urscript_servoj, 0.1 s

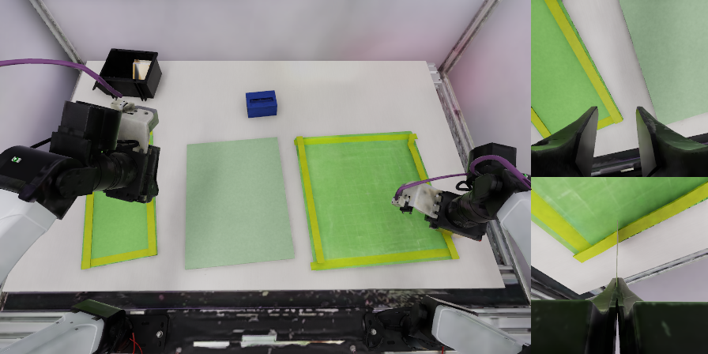R joints -17 72 46 -55 4 -84, 198 -414 77, 13 -12 -98, 91 -37 17, 0. L joints -16 68 63 -54 -1 -1, 258 237 170, 50 -12 -86, -25 -97 0, 35. Camera 3 8 709, 45 -1 -89, -1 -100 1
servoj([-0.3054, 1.2536, 0.8089, -0.9629, 0.0763, -1.4699]) # right
rq_move(254) # right
servoj([-0.2755, 1.1883, 1.0957, -0.9349, -0.0261, -0.0174]) # left
rq_move(147) # left

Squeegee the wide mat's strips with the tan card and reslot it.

servoj([-0.3523, 1.1430, 0.7468, -1.0338, 0.0244, -1.5680]) # right
rq_move(255) # right
rq_move(144) # left
